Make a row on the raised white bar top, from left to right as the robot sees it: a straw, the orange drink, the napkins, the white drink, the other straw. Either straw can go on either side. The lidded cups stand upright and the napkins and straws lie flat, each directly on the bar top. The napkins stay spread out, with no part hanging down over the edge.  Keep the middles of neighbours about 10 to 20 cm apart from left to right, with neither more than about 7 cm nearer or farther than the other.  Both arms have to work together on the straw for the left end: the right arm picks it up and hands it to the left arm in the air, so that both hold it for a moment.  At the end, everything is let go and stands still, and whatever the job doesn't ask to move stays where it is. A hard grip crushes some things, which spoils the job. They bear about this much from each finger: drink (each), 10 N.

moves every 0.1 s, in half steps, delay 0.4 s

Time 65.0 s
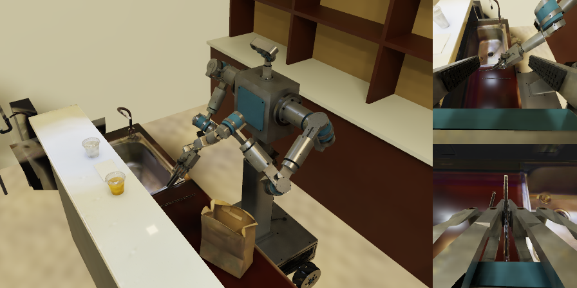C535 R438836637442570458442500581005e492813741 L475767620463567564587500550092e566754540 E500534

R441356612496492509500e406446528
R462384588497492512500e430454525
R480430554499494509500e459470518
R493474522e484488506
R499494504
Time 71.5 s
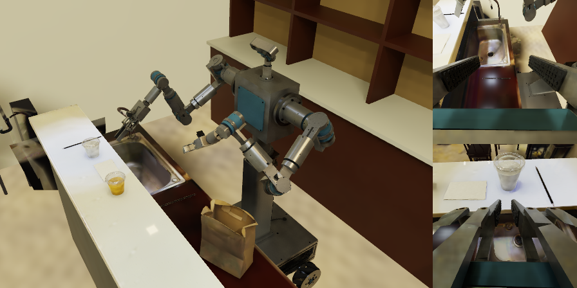C535 R380782661436567463449499586021e458788724 L475767620463567564587500550092e566754540 E500534

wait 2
R506512495e504506501
R525542481504502498500e522518500
R552580466508506496500e541532496
R579608455508508496500e562544498
R604626447509506497500e578550500
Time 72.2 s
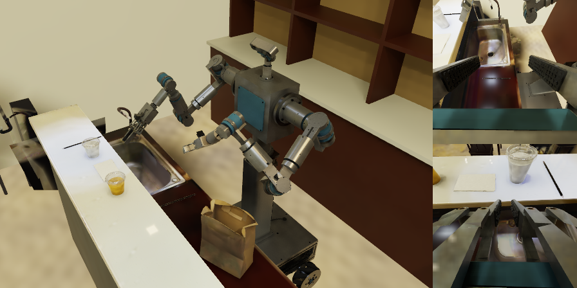C535 R387784658437568462448499586021e462792725 L475767620463567564587500550092e566754540 E500534

R629632442508506498500e590552503
R646624442506504502500e596548505
R659608444502500504500e600542510
R665590445498496503500e598536513
R658570453493494503500e589528515
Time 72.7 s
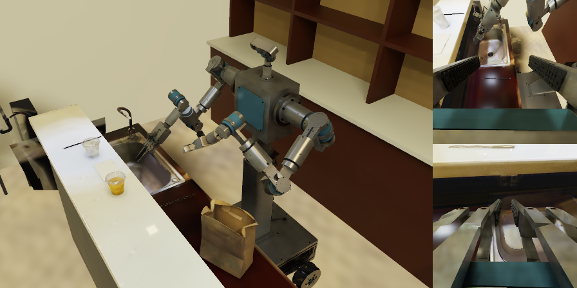C535 R403806649437571470453496588021e473800725 L475767620463567564587500550092e565754540 E500534

R638546461491494503500e575518515
R607526471492494502500e556512509
R564514483494496501500e533506505
R523504494e512502501
R506500499
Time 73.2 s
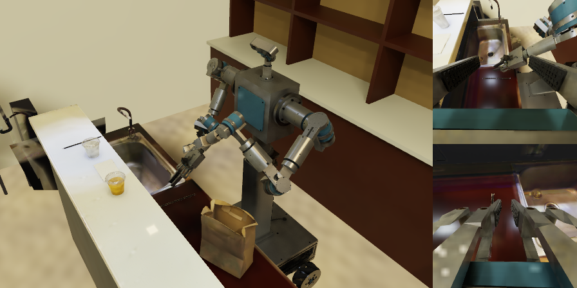C535 R448834634435569468454497589021e499811728 L475767620463567564587500550092e565754540 E500534

hold
hold
hold
R497510498
R493522496
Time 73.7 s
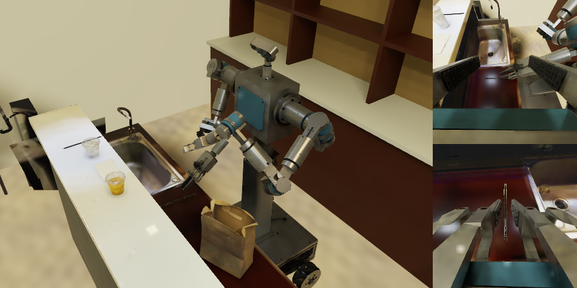C535 R460836630435567465452500588021e506812729 L475767620463567564587500550092e565754540 E500534

R493524496
R493522496e476500503
R493522496e472500503
R493522496
R493524496
R495524497
R497524498502498501500
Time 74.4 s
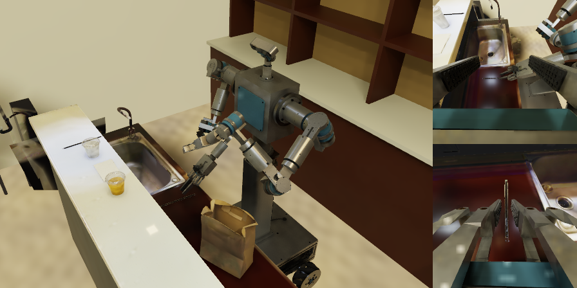C535 R459842629435567465452500588021e504813731 L475767620463567564587500550092e565754540 E500534

R498522499e485500504
R500516500e483500503
R500510500
R500508500
R500508500
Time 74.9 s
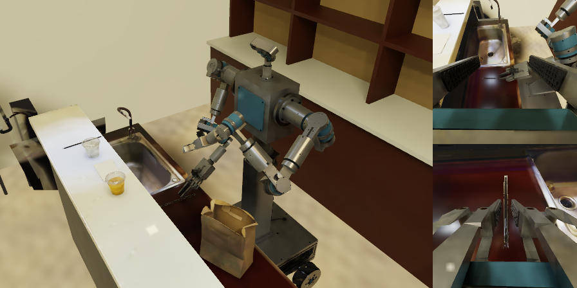C535 R457848629435567465452499588021e502813732 L475767620463567564587500550092e565754540 E500534

R500506500500500500495
R500502500500500500495
R500500500500500500495
R500500500500500500495
R500500500500500500495
